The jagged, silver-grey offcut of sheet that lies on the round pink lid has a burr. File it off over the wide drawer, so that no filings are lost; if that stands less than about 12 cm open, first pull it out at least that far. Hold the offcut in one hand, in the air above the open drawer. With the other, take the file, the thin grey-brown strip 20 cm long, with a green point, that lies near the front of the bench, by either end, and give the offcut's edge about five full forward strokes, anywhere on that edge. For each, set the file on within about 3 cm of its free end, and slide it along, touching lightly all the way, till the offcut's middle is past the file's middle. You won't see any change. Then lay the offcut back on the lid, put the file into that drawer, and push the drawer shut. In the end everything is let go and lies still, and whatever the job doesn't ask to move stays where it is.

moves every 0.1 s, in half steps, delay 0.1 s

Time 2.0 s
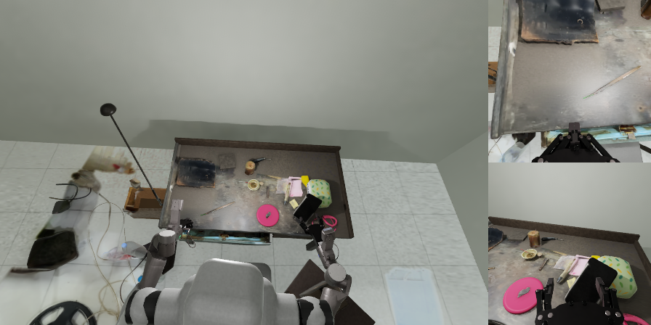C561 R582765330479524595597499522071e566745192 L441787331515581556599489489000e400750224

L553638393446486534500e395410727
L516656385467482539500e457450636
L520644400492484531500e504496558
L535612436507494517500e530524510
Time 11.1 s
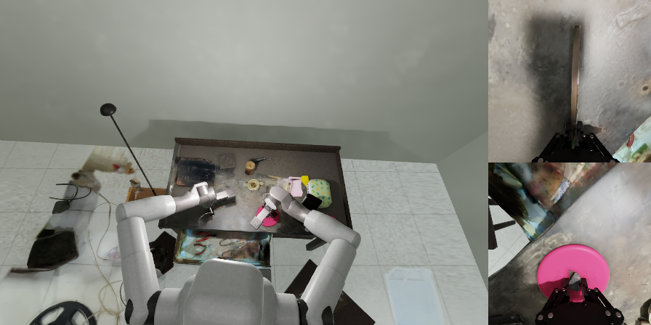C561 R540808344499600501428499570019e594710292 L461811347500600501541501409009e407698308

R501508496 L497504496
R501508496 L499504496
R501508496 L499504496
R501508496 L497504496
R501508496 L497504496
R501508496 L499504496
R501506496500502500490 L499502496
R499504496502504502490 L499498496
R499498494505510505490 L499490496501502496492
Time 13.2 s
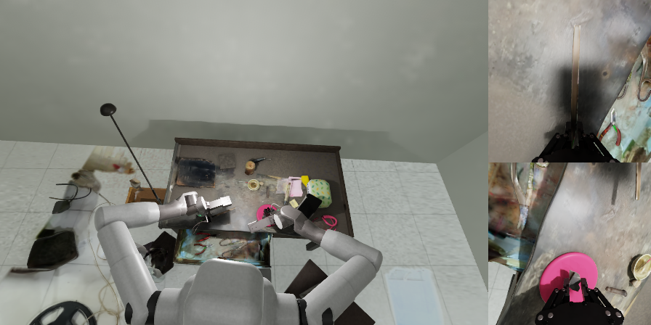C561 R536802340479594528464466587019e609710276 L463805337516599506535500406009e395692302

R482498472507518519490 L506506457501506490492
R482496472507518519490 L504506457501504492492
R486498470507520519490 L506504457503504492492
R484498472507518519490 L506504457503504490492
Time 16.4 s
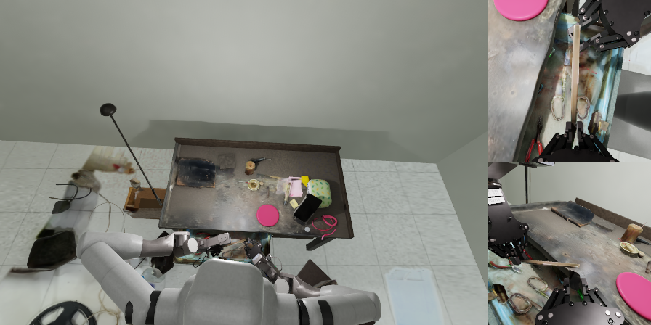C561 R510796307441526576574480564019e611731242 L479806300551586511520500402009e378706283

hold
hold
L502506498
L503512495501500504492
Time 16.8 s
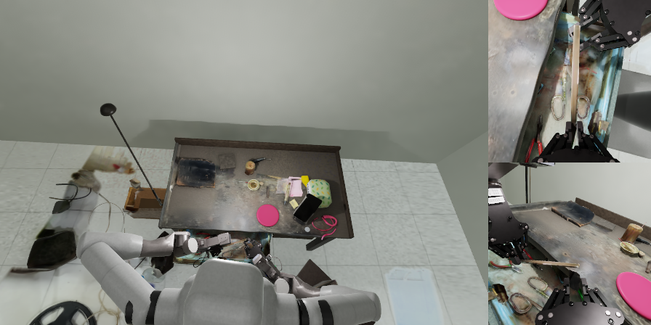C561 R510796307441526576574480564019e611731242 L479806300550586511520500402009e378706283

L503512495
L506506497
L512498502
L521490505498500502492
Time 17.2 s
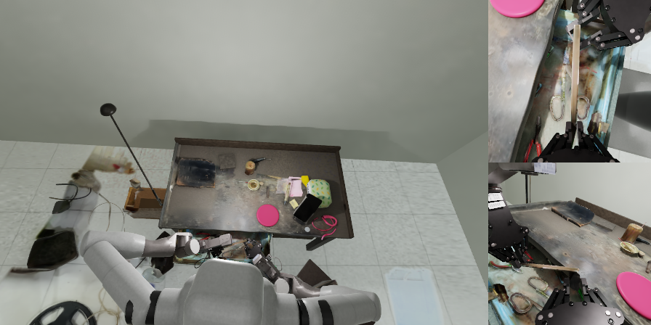C561 R510796307441526576574480564019e611731242 L480807299549587511520501402009e379707284

L538478509499502504492
L550468513501502504492
L561460515503502504492
L565458515501502506492
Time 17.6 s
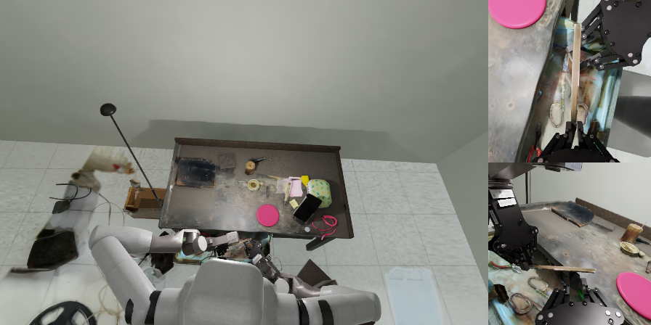C561 R510796307441526576574480564019e611731242 L487804300545589510521500402009e385709290

L563460513501502506492
L559462518501502506492e551520533
L542474514e540514523
L532482510500500502492
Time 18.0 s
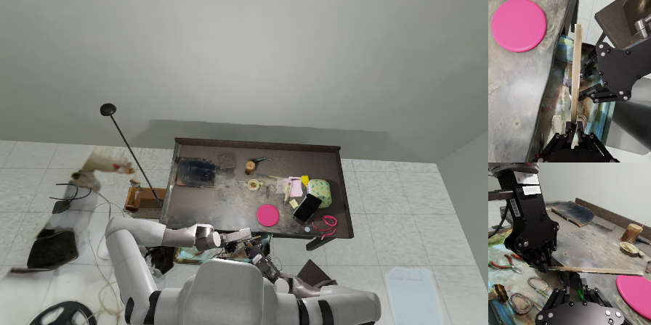C561 R510796307441526576574480564019e611731242 L498797303541591509520500402009e394711297

L494494501
L473494496
L429526486
L400552478
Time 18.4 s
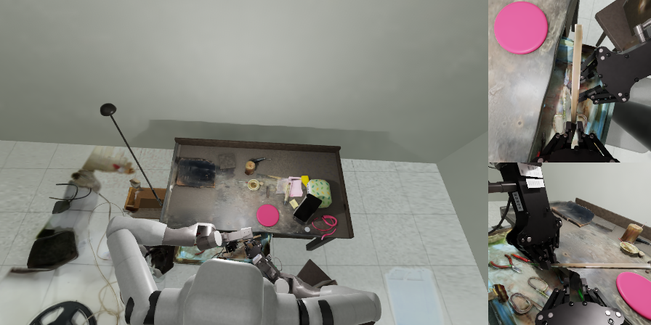C561 R510796307441526576574480564019e611731242 L497795303540591509520501402009e395712298

L402560476
L426550478
L464526489
L485512494
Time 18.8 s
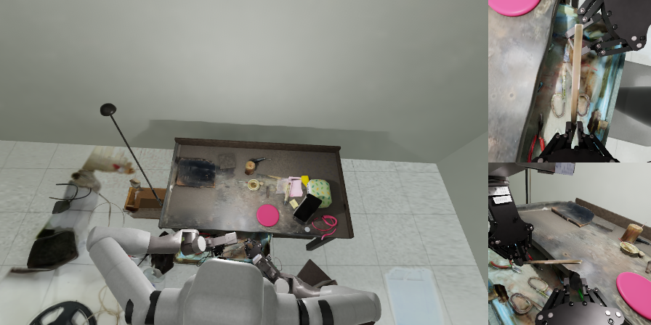C561 R510796307441526576574480564019e611731242 L480806299540591509520501402009e383708288

hold
hold
L502502498497500508492
L504506497496500517492
L508504503500500512492
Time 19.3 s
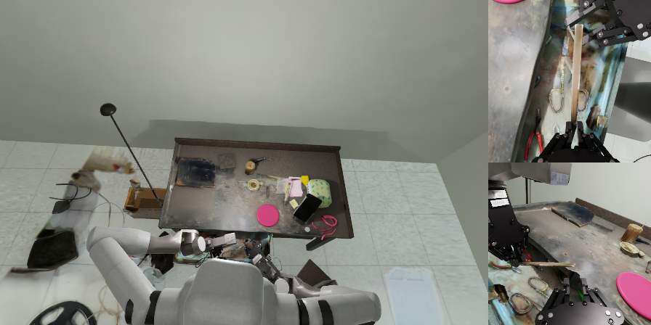C561 R510796307441526576574480564019e611731242 L479807298537593508520500402009e383708288

L507504503
L511496505
L519488505498500502492
L538476511499502504492
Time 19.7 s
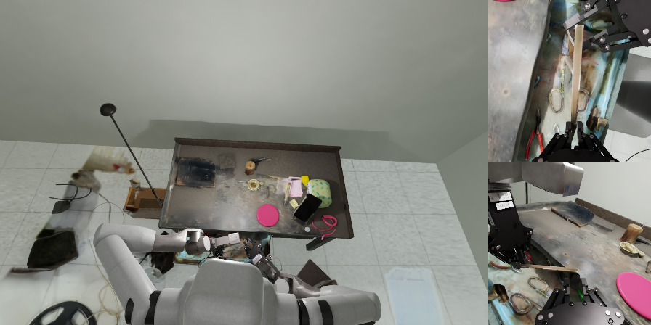C561 R510796307441526576574480564019e611731242 L480807299532594507520501402009e386710291

L548470513501502506492
L561462517503500506492
L563462517501500506492
L561464515499502506492e570480551
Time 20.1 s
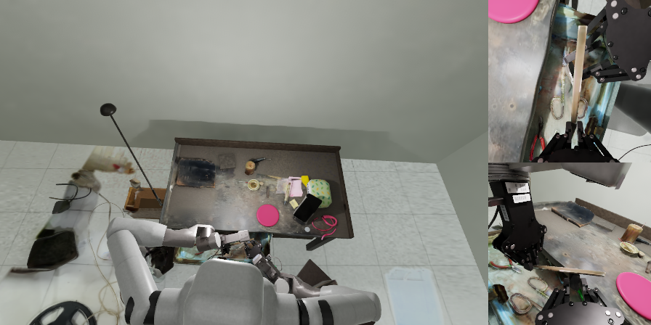C561 R510796307441526576574480564019e611731242 L490801301527596506521500402009e396712298

L555466516499502506492e572462552
L540472523505502505492
L526482514503500504492
L495492505e512462514
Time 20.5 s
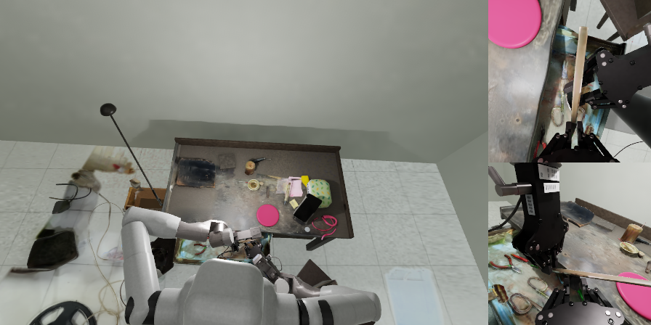C561 R510796307441526576574480564019e611731242 L499796302523597504520500402009e407709306

L472496502e489452506
L426526492
L398554482
L403560472
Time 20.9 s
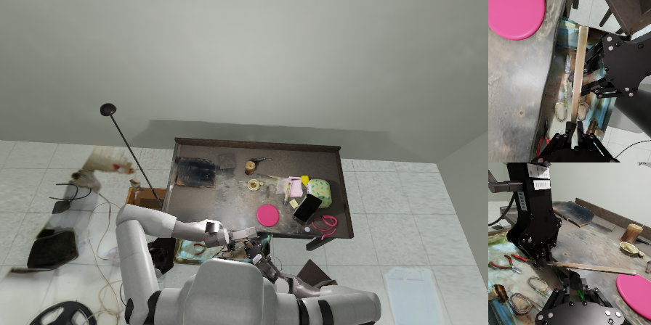C561 R510796307441526576574480564019e611731242 L491798303523597506519502402009e403704305

L426550474
L463526485
L485510492
hold
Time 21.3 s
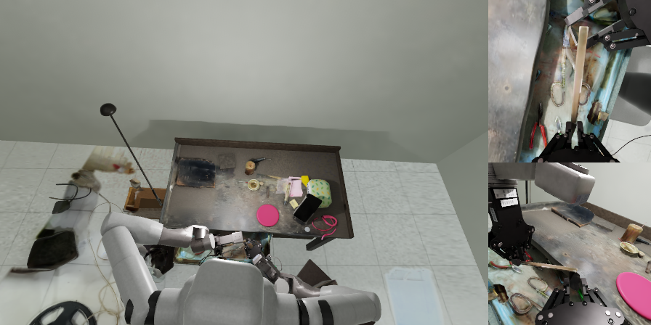C561 R510796307441526576574480564019e611731242 L479806299522597505520501402009e393704299

hold
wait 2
L501504504502500498492
L501506508501500496492
L501508506
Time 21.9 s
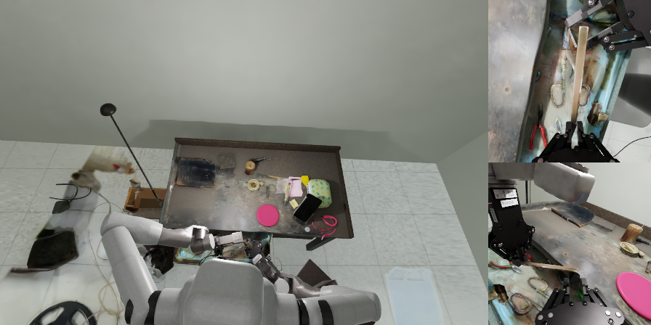C561 R510796307441526576574480564019e611731242 L479806299524597506520501402009e393704299

L501510504
L512500502
L521492503500500502492
L538478509501500504492
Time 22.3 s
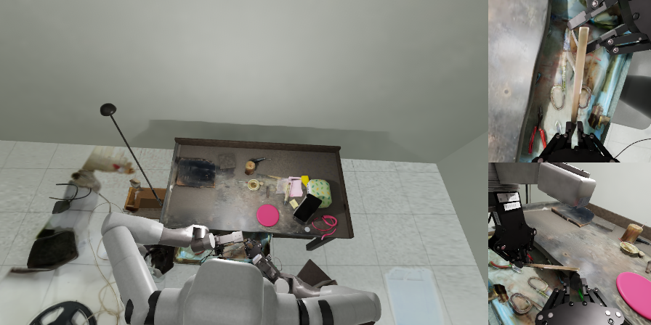C561 R510796307441526576574480564019e611731242 L480807300524597505520500402009e395705300

L550470511499502506492
L561464513501502506492e566488539
L563462517501502506492e573478542
L560462522501502508492
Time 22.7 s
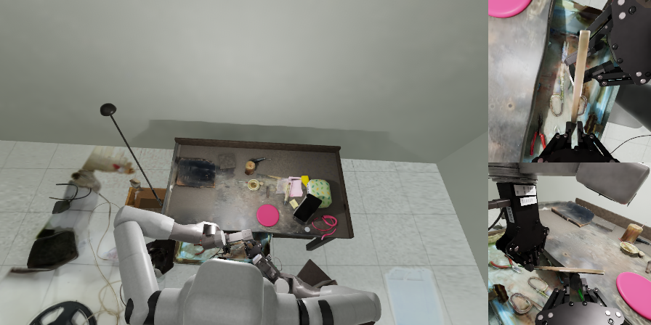C561 R510796307441526576574480564019e611731242 L488803300521598504521499402009e403705305

L554464523501502508492
L541474516503500506492
L528482512503500506492e551458519
L497492505e522452511
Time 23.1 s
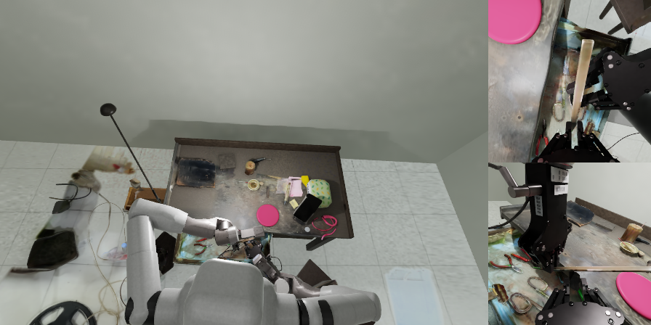C561 R510796307441526576574480564019e611731242 L498796303516599503520500402009e415701310

L472494504
L426526491
L398552480
L401560474
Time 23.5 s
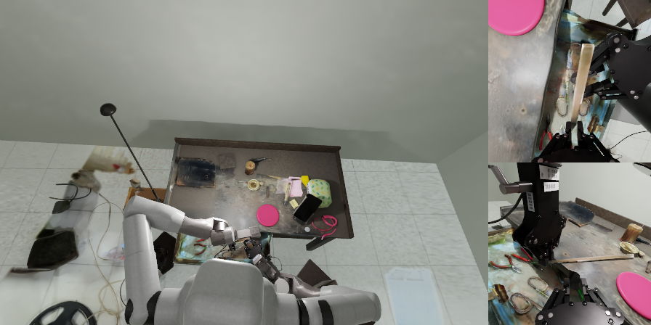C561 R510796307441526576574480564019e611731242 L491798303515599505519502402009e412696310

L426552474
L462528485
L484510490
hold
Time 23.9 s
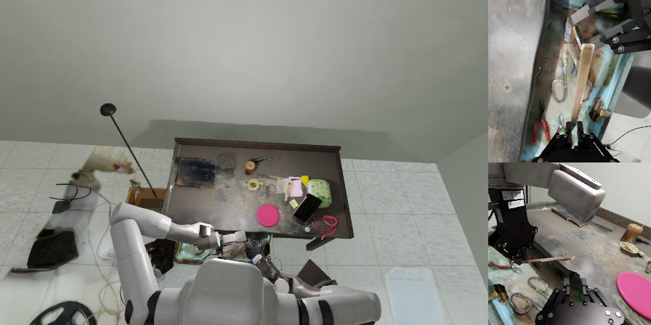C561 R510796307441526576574480564019e611731242 L478806300514599504520501402009e403699306

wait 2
L500500500496500515492
L500500500494500529492
L509502507499502520492
L511506506e541480516
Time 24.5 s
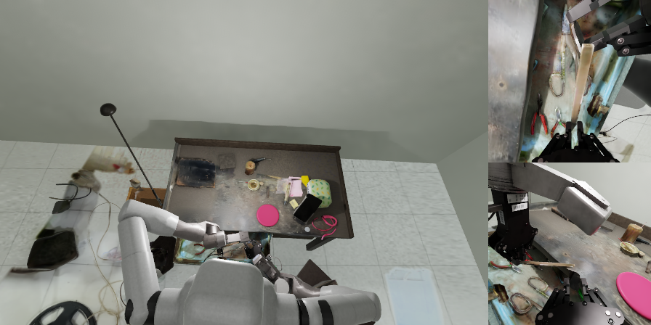C561 R510796307441526576574480564019e611731242 L478806299502600501521500402009e409698309

L511500505e537470515
L518488510501502504492
L534476513501500506492
L547468515
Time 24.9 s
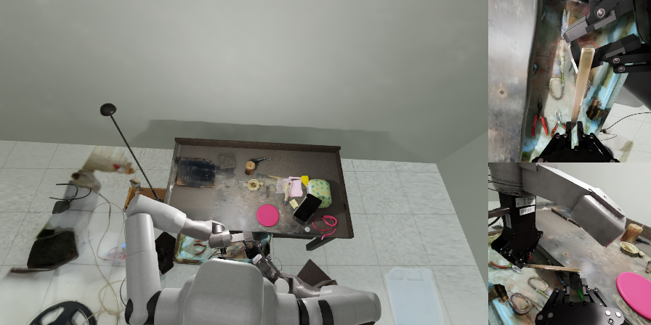C561 R510796307441526576574480564019e611731242 L481806299500600500521500402009e417695312

L559464520501502506492
L559462520501502508492e582454510
L559464520503502508492e584450506
L553466521503502508492
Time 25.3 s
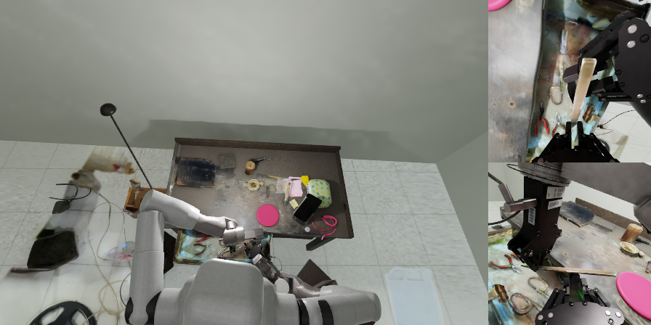C561 R510796307441526576574480564019e611731242 L491800301496600498521499402009e428690314

L537476517501502506492
L526482514501500504492
L496490503e510480499
L473496498e490478497
